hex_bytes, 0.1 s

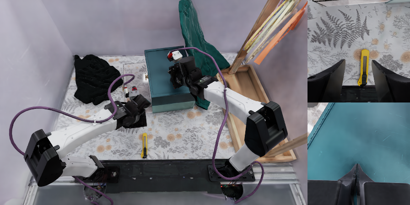R 68 670 541, -45 52 73, 85 -2 53, 0. L -99 743 340, 4 87 49, 99 -8 7, 45. Camera 853, -3 85 52, 100 3 0

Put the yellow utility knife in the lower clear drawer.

800800800805806807FFF75A8137B97F084D822788
